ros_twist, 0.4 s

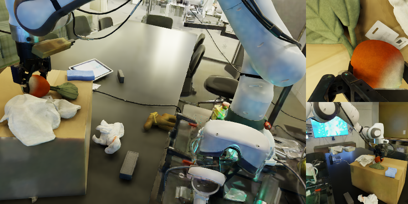R 722 142 295, 0 0 -100, 2 100 0, 72. Camera 193 678 690, 16 -85 -51, -95 -28 16

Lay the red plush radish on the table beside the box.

twist: {linear: {x: -0.062, y: -0.113, z: 0.118}, angular: {x: 0.00, y: -0.01, z: -0.08}}
gripper: {position: 0.032}
